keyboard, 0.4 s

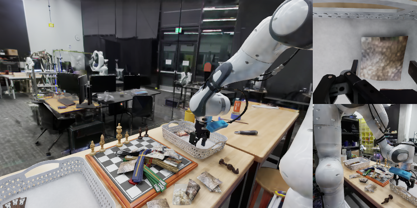R 257 420 745, 0 100 0, -80 0 -60, 76. Camera 443, 1 24 97, 100 -6 0

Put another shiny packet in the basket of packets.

> x1
